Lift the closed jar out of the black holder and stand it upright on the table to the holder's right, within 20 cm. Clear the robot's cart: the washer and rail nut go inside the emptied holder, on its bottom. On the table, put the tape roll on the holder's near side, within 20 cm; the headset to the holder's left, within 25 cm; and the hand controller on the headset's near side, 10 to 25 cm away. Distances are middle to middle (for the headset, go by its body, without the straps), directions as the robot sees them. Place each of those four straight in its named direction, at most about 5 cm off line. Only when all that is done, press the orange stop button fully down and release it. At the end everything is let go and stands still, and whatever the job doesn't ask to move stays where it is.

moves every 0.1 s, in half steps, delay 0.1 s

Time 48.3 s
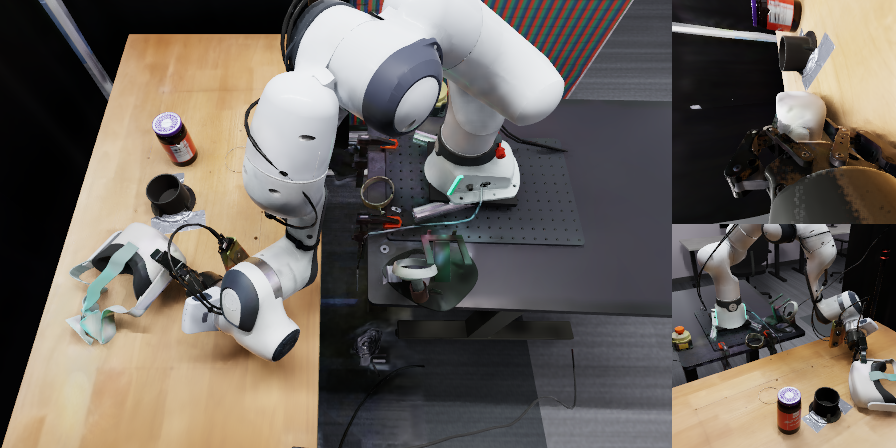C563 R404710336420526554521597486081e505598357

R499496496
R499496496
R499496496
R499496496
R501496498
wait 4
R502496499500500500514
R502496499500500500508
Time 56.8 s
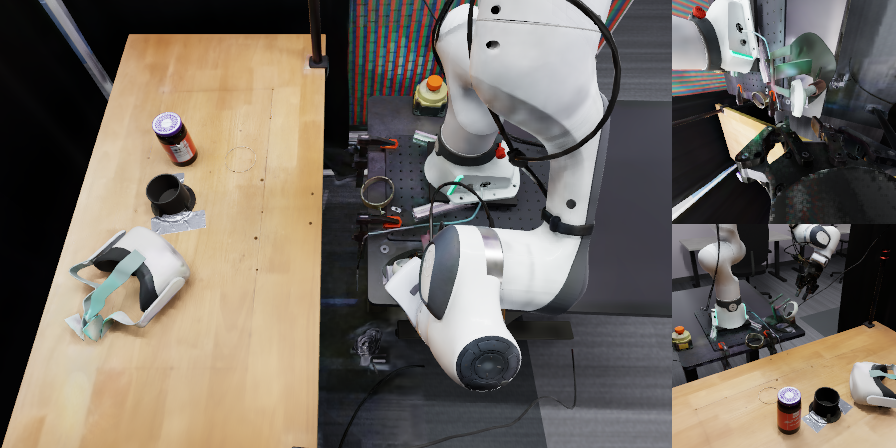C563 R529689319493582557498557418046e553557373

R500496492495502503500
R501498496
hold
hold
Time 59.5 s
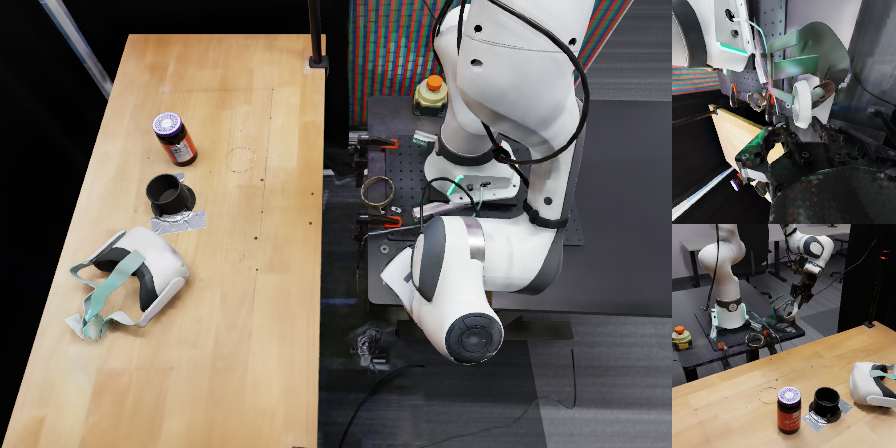C563 R529700327492582556500556417046e551558372

R491510495
R495508497
R497502495
R498498493
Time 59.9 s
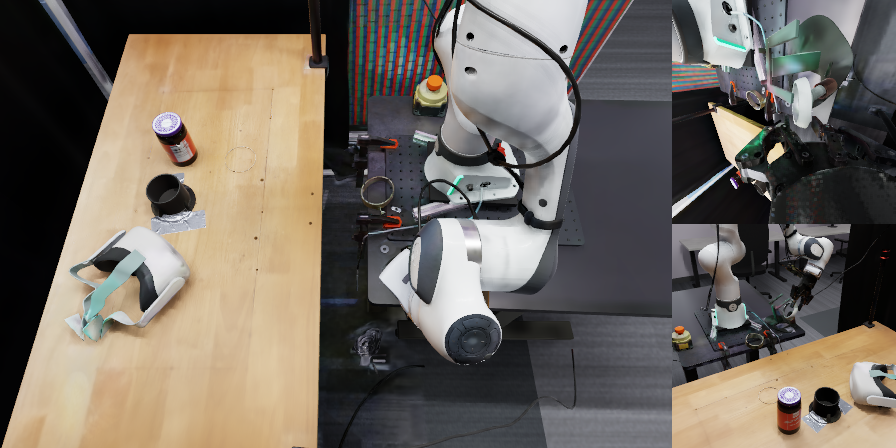C563 R527701327491582557501557418046e550558371

R500496492
R502496494
R501496498
R501496502
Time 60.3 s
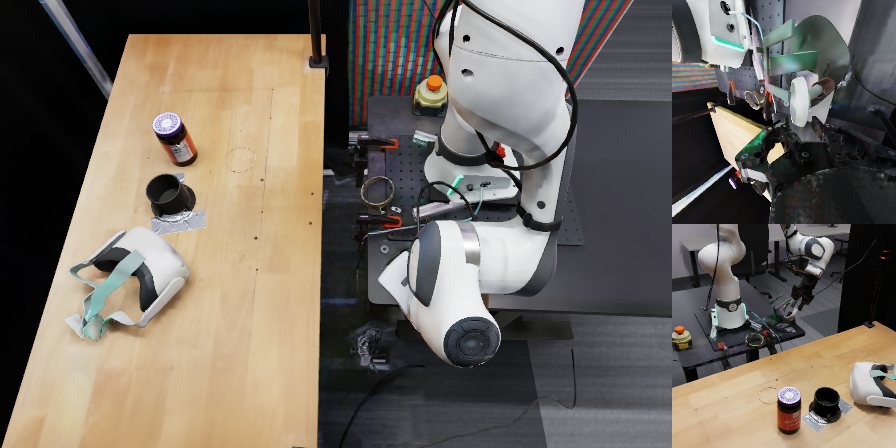C563 R527702326491582556501556417046e549559371

R501496504
R499498504
R499498504
R501498504
R501498504
hold
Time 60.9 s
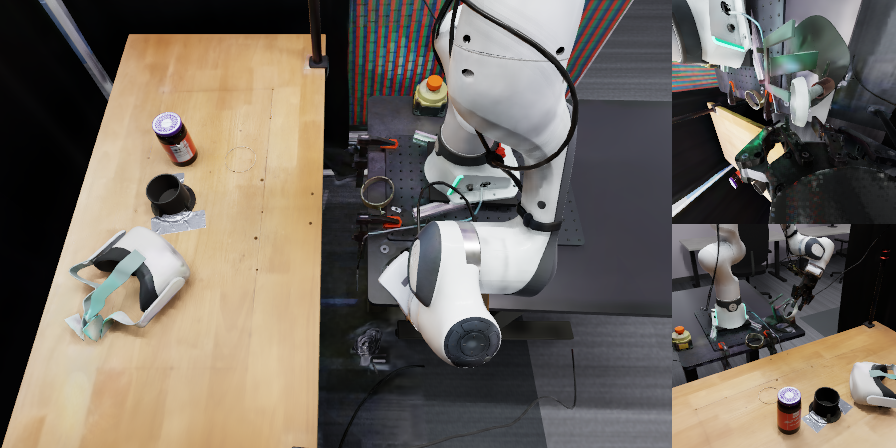C563 R527701326491582556501557418046e549559371

hold
hold
R500498500500500500460
R500498500500500500460
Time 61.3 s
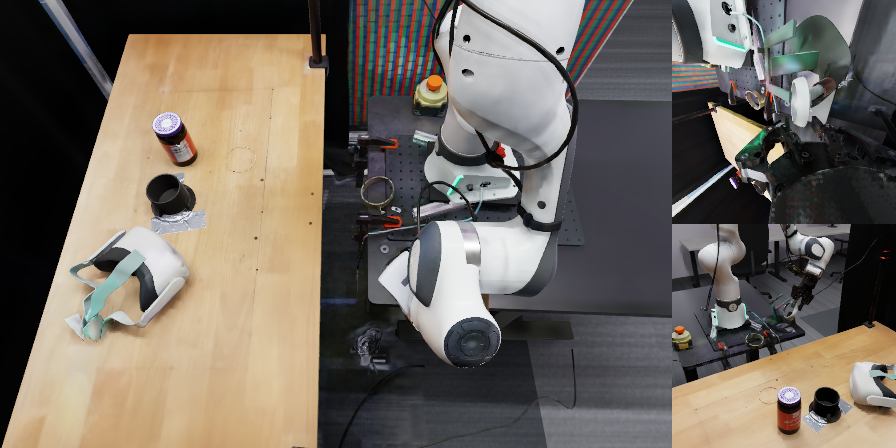C563 R527701327491582557501557418044e549559371

R500498500500500500460
R500498500500500500467
R500498500500500500477
R501498498500500500484
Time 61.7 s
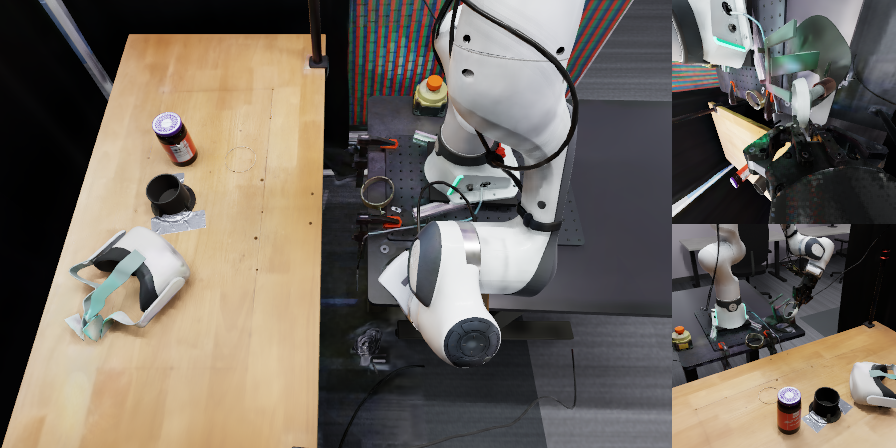C563 R527701327491582557501557418017e549559371

R501498498500500500484
R501498498500500500484
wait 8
R499500496
R498500491502500501490
R499498487508502500490
R500498485514502502490
R498500483518504503490
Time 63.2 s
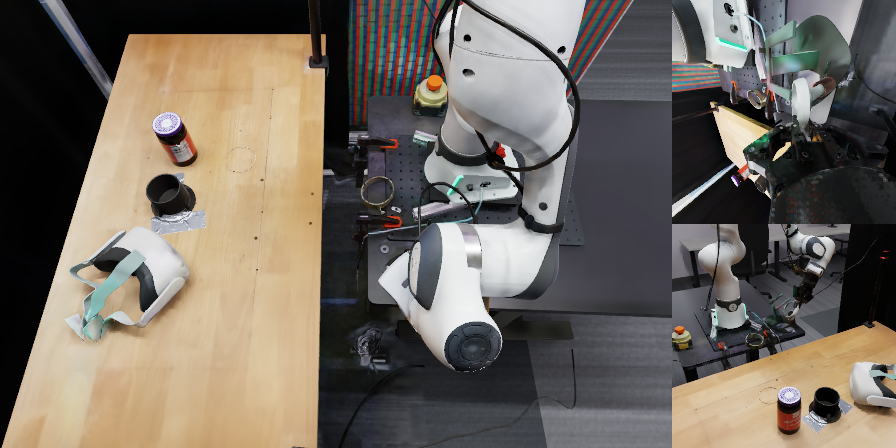C563 R527700326491581558500559419017e548559370

R497504481520504501490
R497508481520504501490
R495508480520504501490
R493508481520504501490
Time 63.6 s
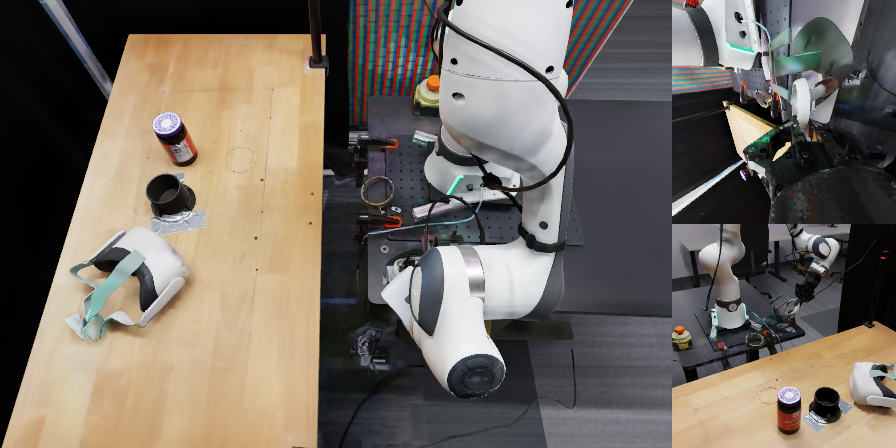C563 R528698324491574567498567426017e543563365

R493508481522504502490
R493508481522502502490
R493508481522502502490
R491508481520502501490
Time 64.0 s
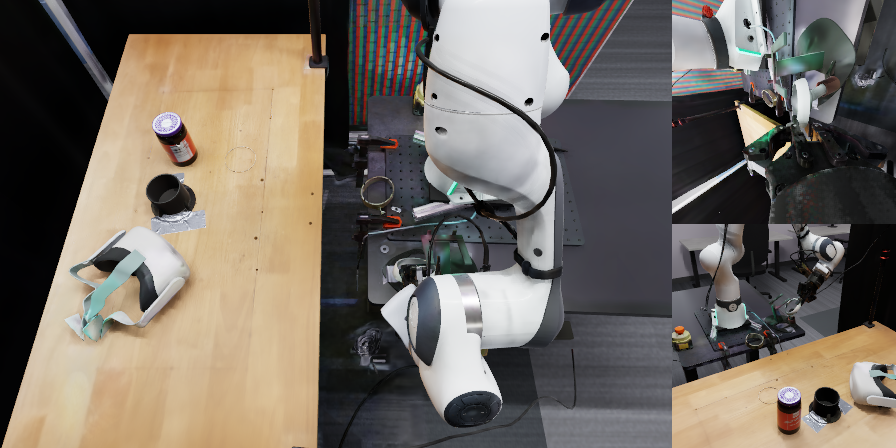C563 R528697323491567574496574432017e539567359

R491508481520504501490
R486502482519500499490
R482496483518496496490
R479490484514492493490
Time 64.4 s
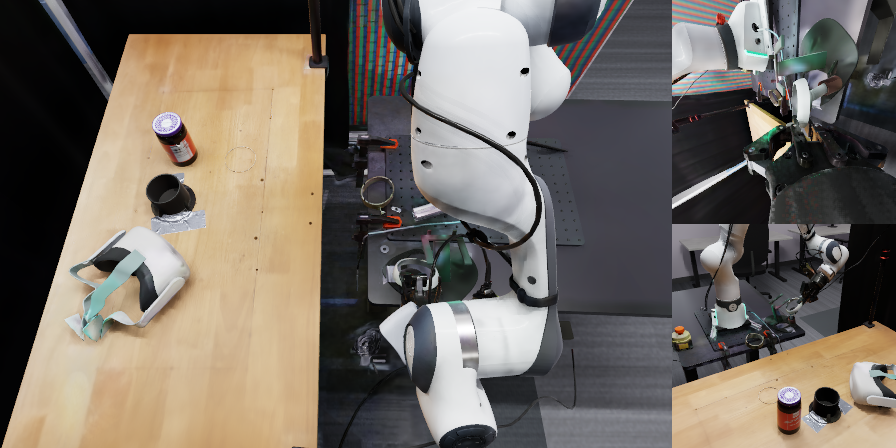C563 R527696321492560580495580440017e535572354

R475486485511488491490
R473484484509486488490
R471480486509484488490
R461468485507488489490
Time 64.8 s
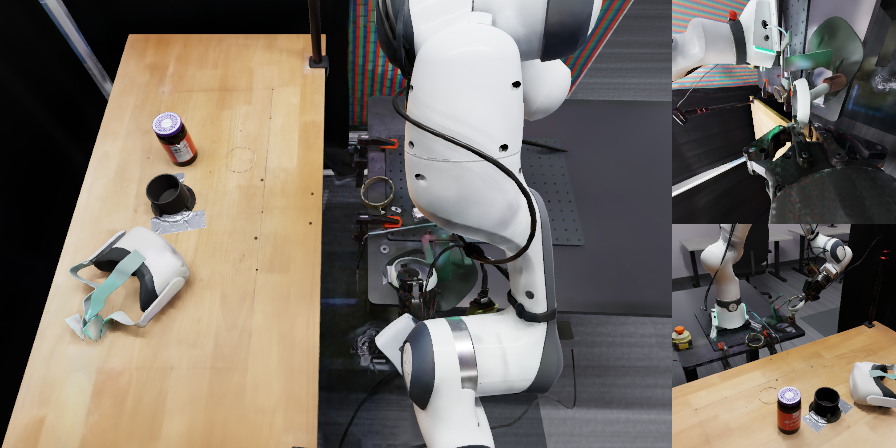C563 R525693319491555583500583444017e534574351

R453456483504490493490
R432456490496494493490
R413456499488494492490
R417466509485496494490
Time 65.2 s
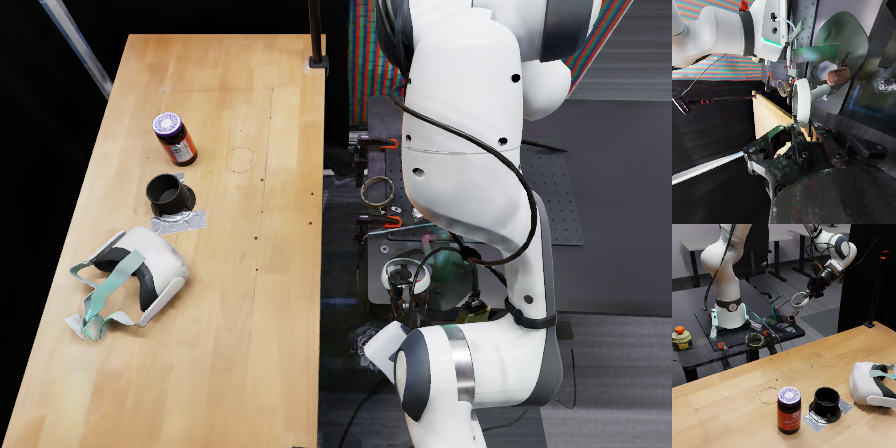C563 R520687316490555583504583445017e534574352

R410480519474496495490
R406496524466494495490
R408506533464492494490
R406508543462492496490
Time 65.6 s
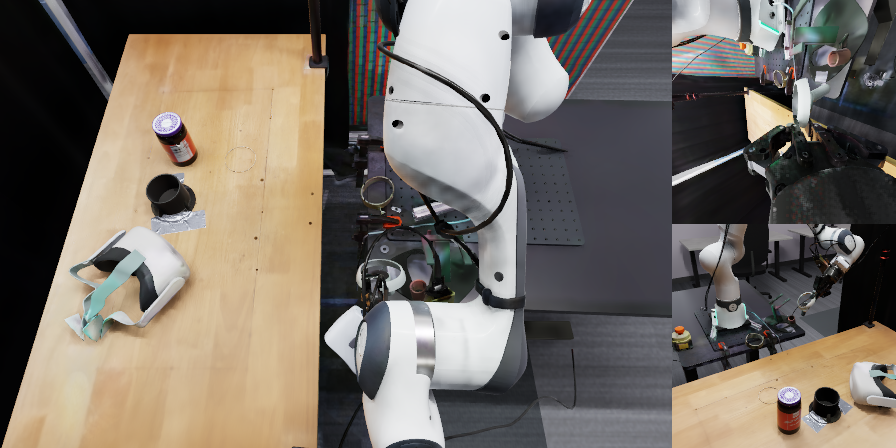C563 R507684316493564576506576436017e534570359

R404508547460492495490
R411508544462492496490
R411506544462492496490
R416508543460494495490
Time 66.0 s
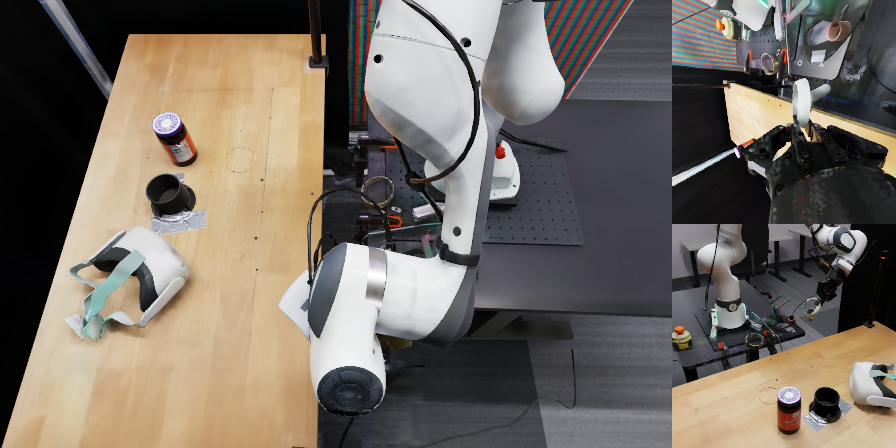C563 R492686320494577563509563423017e536564368

R423508539460494495490
R423508539458496495490
R423506539458496495490
R426506536460496495490
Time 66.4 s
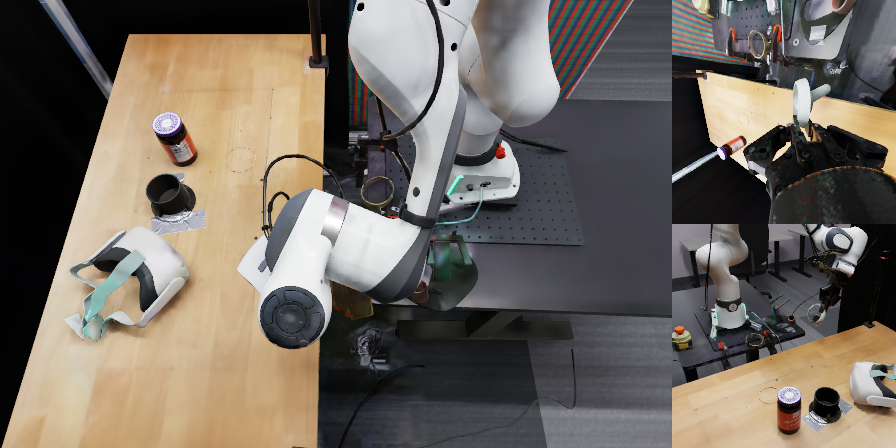C563 R478687324496588548511548413017e538561375

R424506535460496495490
R423506533458496495490
R426506530460496495490
R421506530460496495490
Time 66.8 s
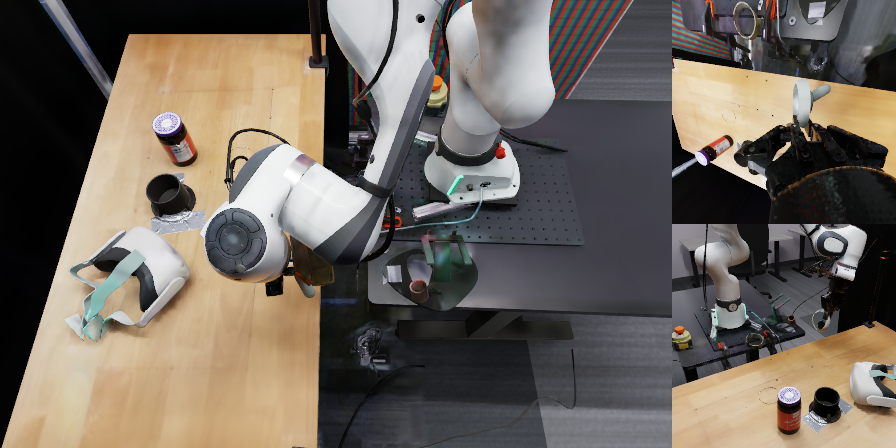C563 R466688328499595530512530405017e538559380

R417506529457496497490
R420508528459496497490
R416512527459496497490
R413518524459498497490
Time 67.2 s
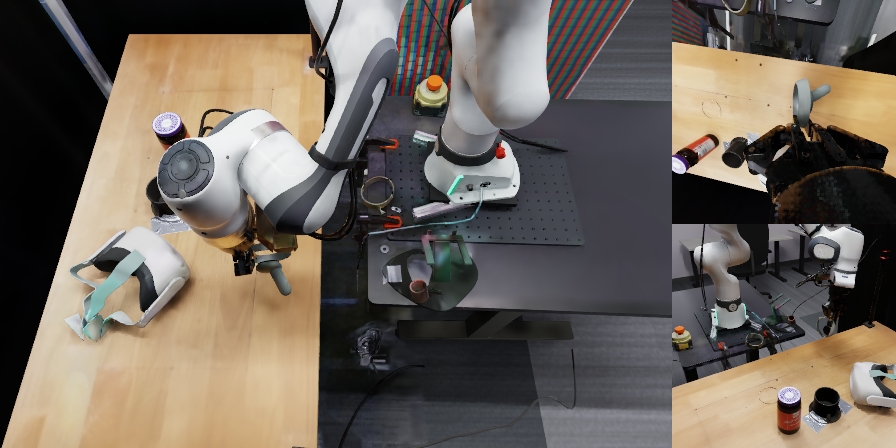C563 R453688332502599511514511402017e536559384

R412522520461498498490
R409540515465498499490
R410556513469498500490
R422558506473498499490
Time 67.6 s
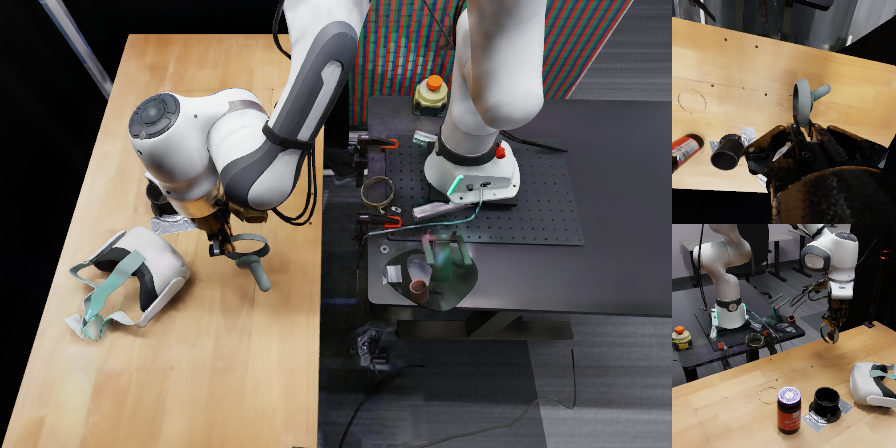C563 R443690336504600494514494401017e530561387

R437568502482500499490
R449568499487500501490
R460564495491500504490
R466552495493500504490
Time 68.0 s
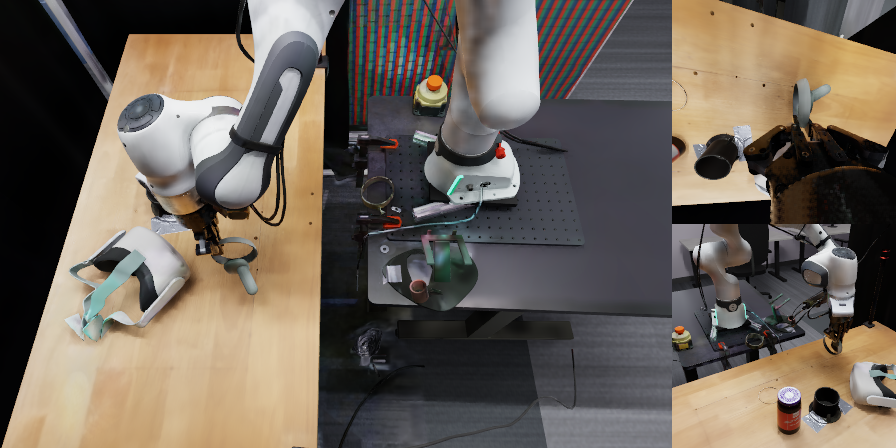C563 R436698337506599487514486402017e521566389

R471544500495500505490
R472536503497500505490
R474532505498500506490
R476530506498498506490
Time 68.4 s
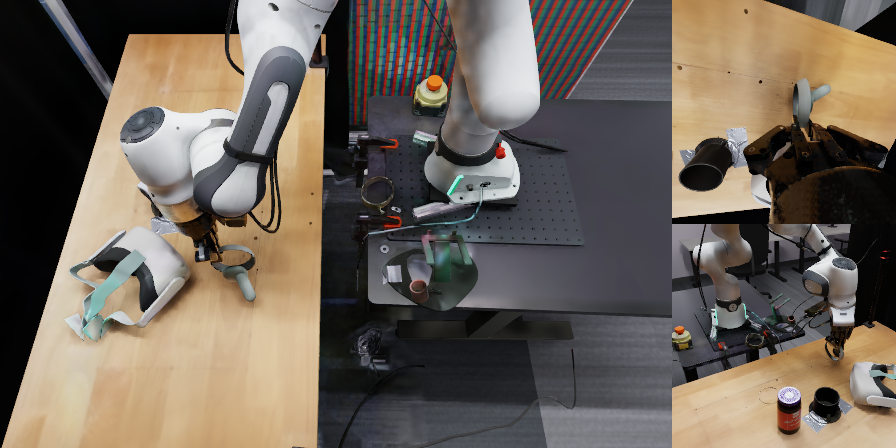C563 R434704336507599485514484402017e516570389

R476528506498498506490
R478524506500498506490
R479524507500498506490
R481526507500498506490
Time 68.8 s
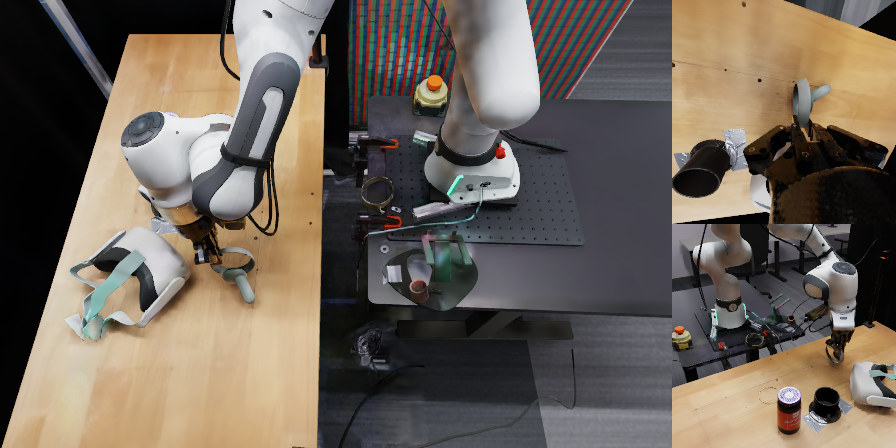C563 R433707336507598484513483402017e514572389

R481522507500498506490
R481518509500498506490
R481514509500498506490
R481510509502498509490
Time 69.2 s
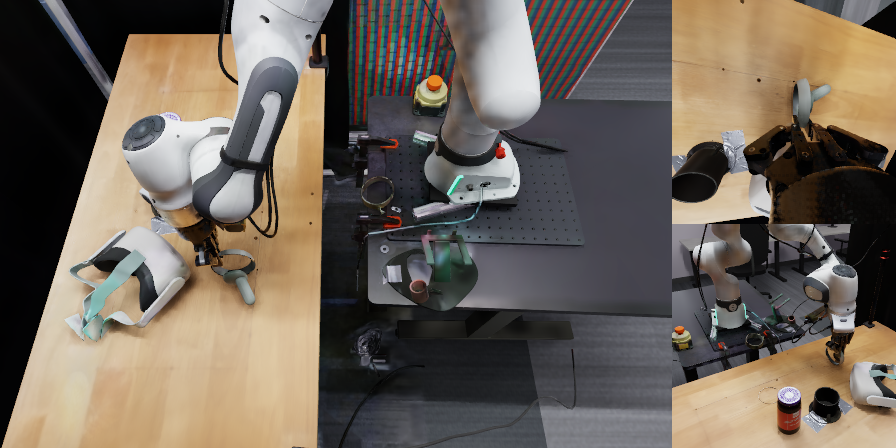C563 R433709336507598484513483402017e513572389

R483508510502498509490
R483508510502498507490
R489510509
R494508507
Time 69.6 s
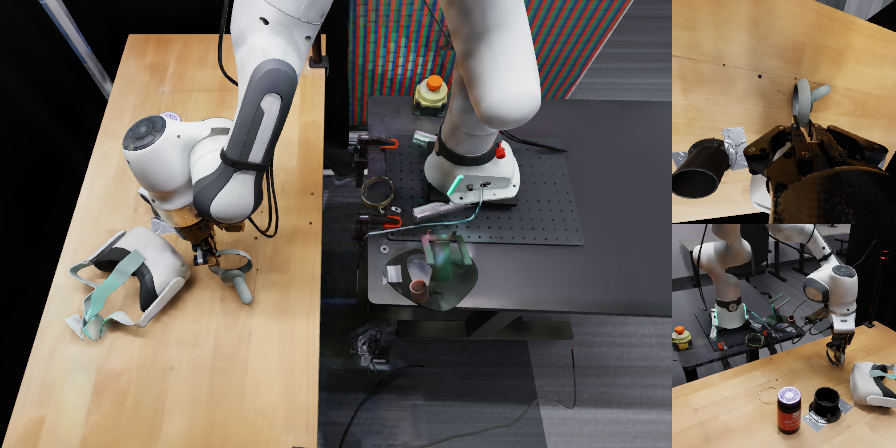C563 R432709336505599484514484402017e513573388

R497504503
hold
hold
hold
hold
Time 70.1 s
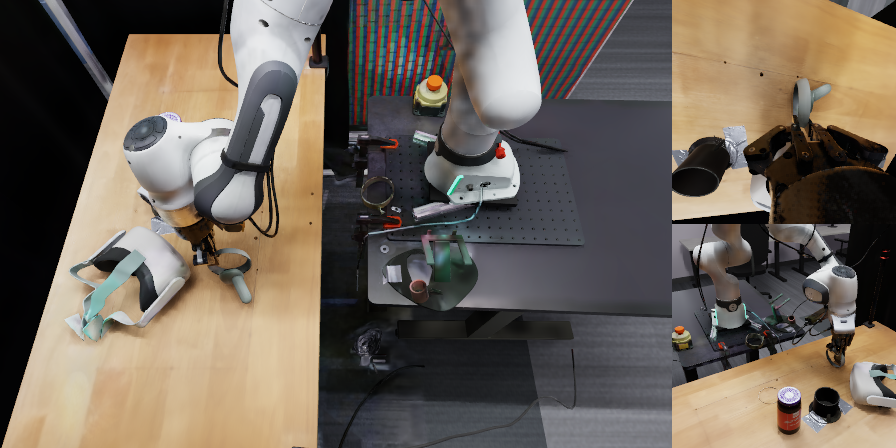C563 R431710337504599485515484402017e512573388

R502502501500500500534
R502502501500500500534
R502502501500500500533
R502500501498500499524
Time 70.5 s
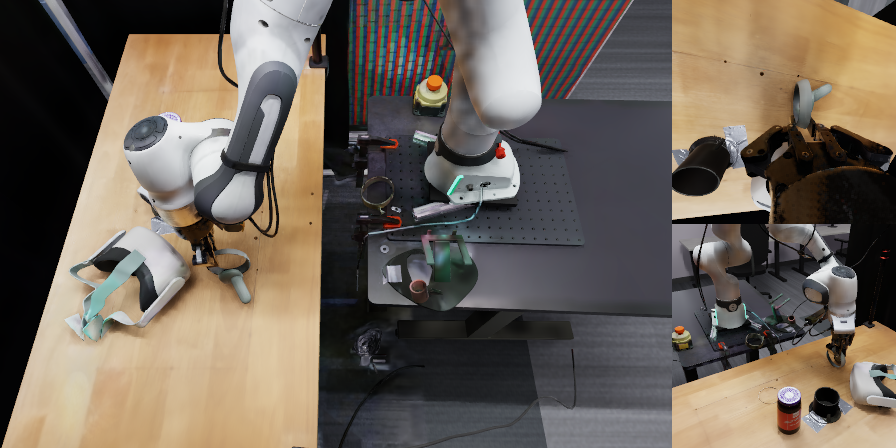C563 R431710337504599485515484402031e512573388

R502498499498500499515
R502496499498500499506
R502496499
R502496499
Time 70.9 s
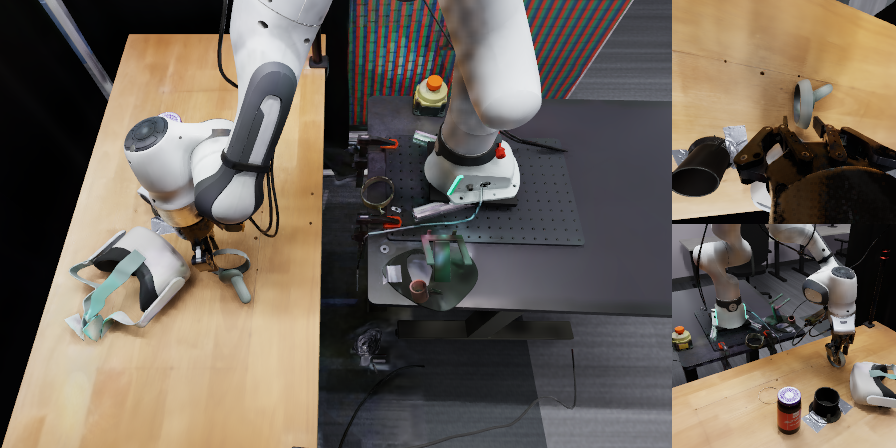C563 R431710337504599485515484402051e512573388

R502496499
R502496499
R502496499
R502496499
R503498497
R505498497
R504498499
hold
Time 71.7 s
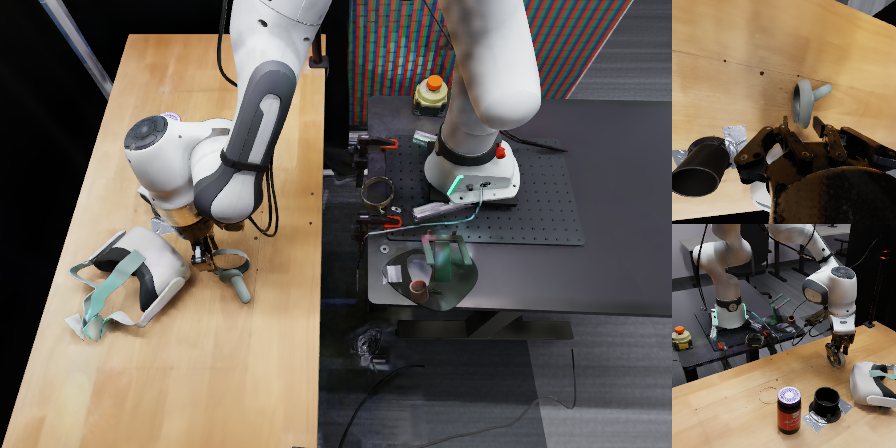C563 R431710337504599484515484402050e512573389

hold
hold
R504450501
R502402501
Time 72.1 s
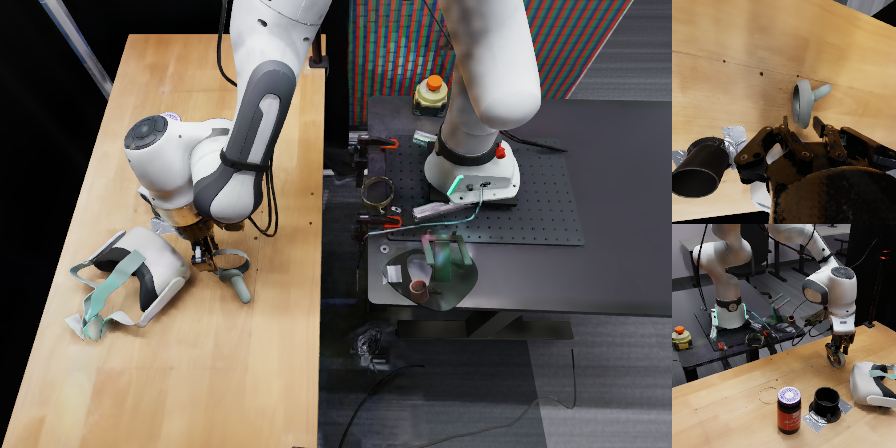C563 R430710336504599483515483403050e514572389

R524372517503500497484
R548358536506500491484
R571402552509500488487
R587452563509500488500
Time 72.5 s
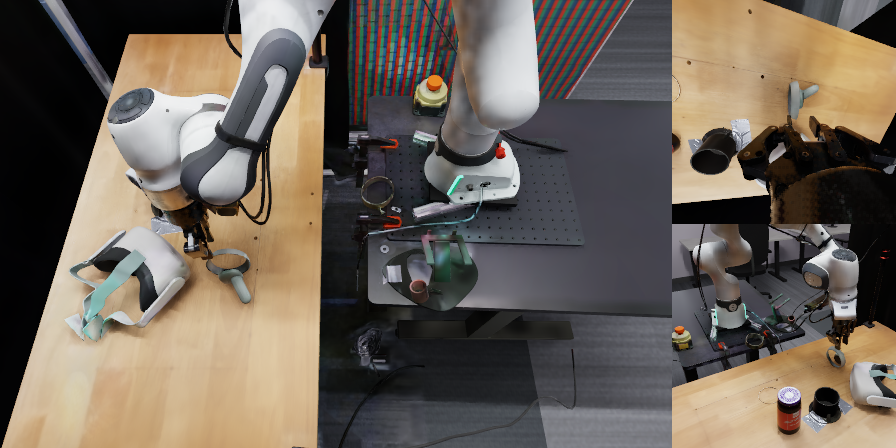C563 R432695338506599484514483402036e520567390

R596496565508500486500
R579512552508500488500
R575516551508500488500
R573514551508500488500
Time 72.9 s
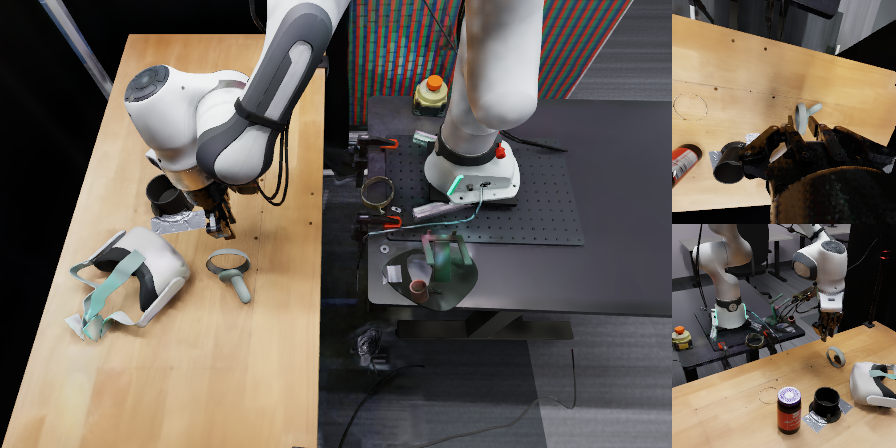C563 R444693346512599487513486402034e529561391

R580512555506500487500
R566506547505500489500
R567504549507500489500
R571504552507500489500
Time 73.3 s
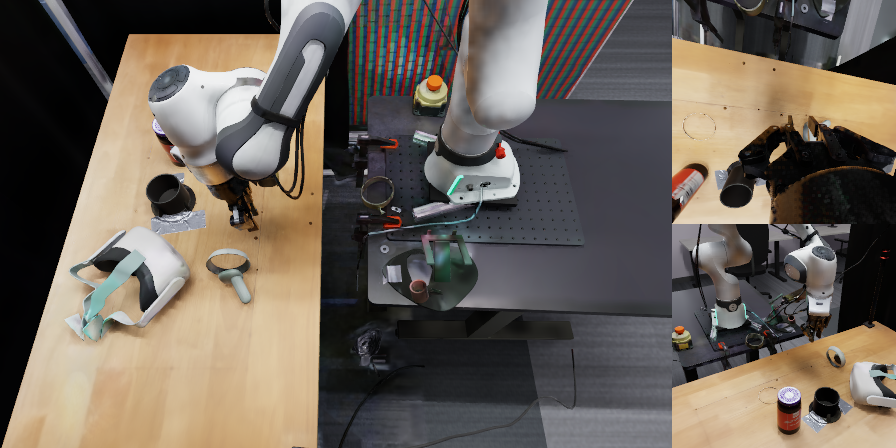C563 R454697353518598490512487402034e533560392

R577506558508500488500
R564502548506500491500
R563502550506500491500
R567504551505500489500
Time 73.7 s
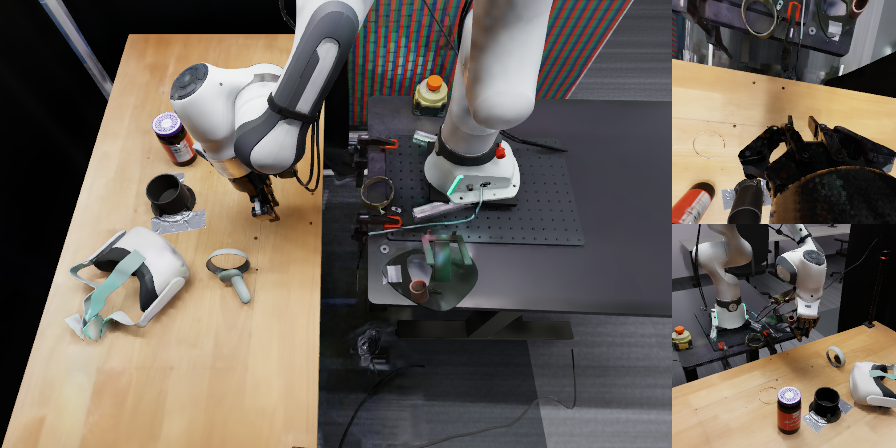C563 R464699360523597492512489401034e536558392

R576506556506500487500
R562504548505500489500
R562504548507500489500
R565504551507500489500
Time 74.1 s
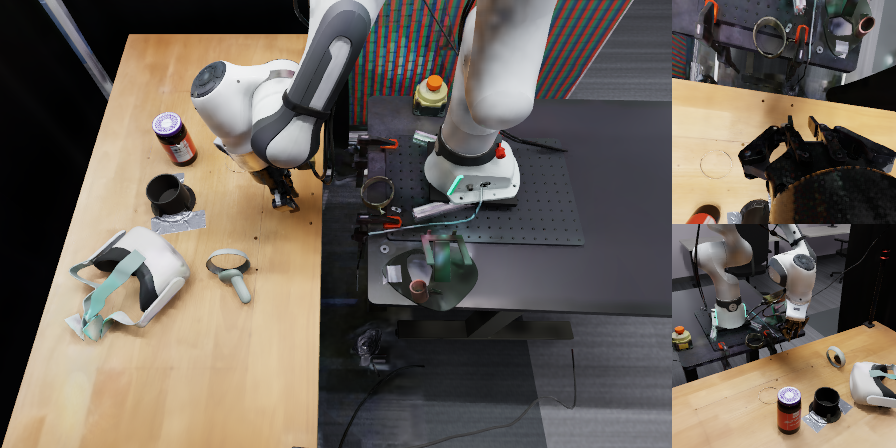C563 R474702366529596494511491401034e540557393

R572506557507500489500
R559502549506500491500
R561502552506498491500
R562504554509498490500
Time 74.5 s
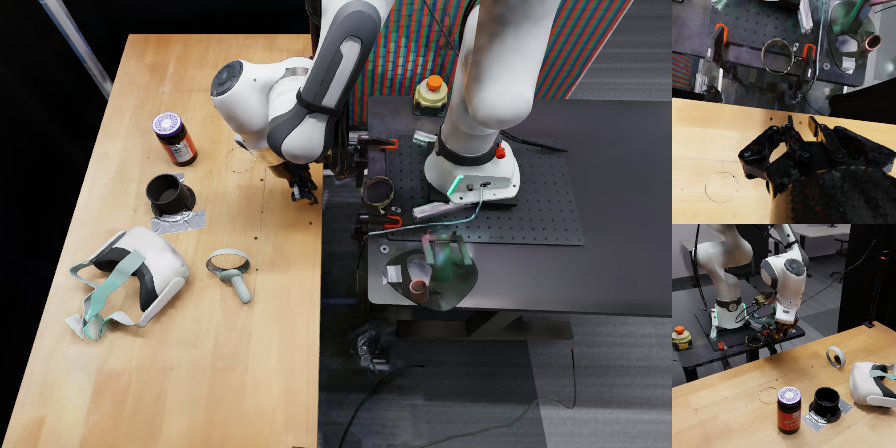C563 R485706373534594496510492401034e543556393

R571506561509498488500
R556504553509498490500
R557504557509496490500
R558504561509496490500
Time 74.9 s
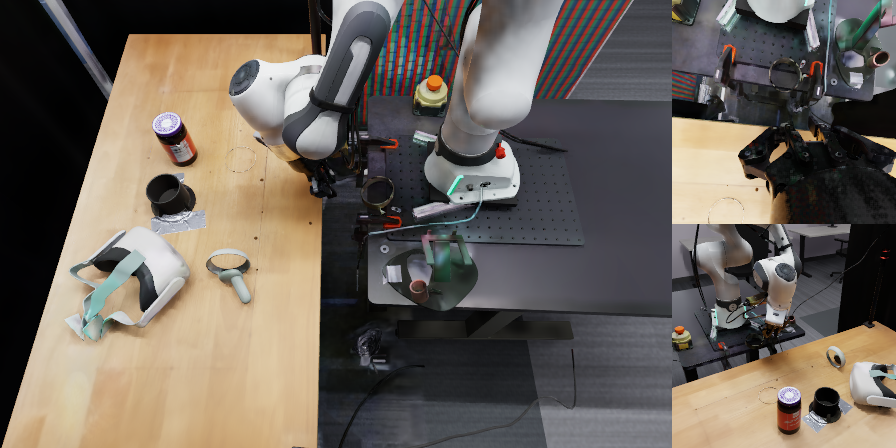C563 R494708379539592497509493401034e544555394

R565506565511496491500
R553504558510496492500
R546502552510496492500
R537500547508496494500
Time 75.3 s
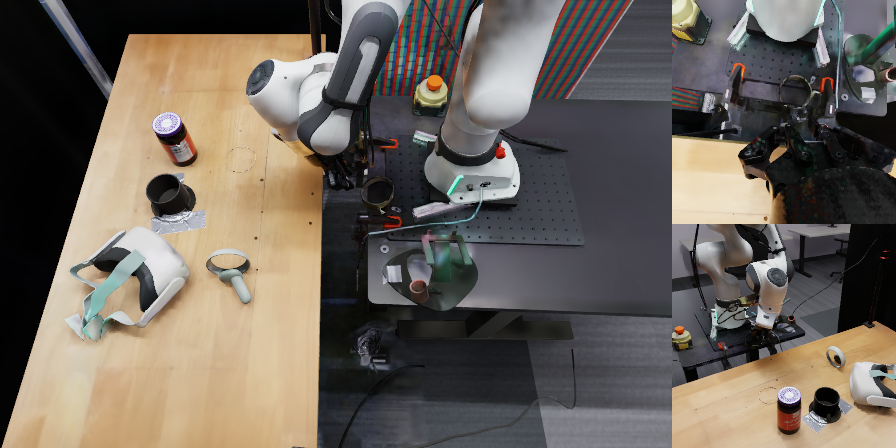C563 R504711386545589499508495400034e545555394

R532500544507496496500
R526500540507496496500
R519498536507496498500
R512498532506496500500
